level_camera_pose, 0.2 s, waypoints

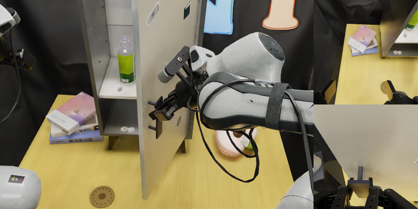R 0 552 610, -62 73 29, 45 2 89, 31. L -395 500 720, 6 87 49, 100 -2 -7, 90. Camera 1080, 0 65 76, 100 0 0
R500638402438573529545502589031 L401625430506587549600498493090

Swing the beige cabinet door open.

R508638400438573529542500591000
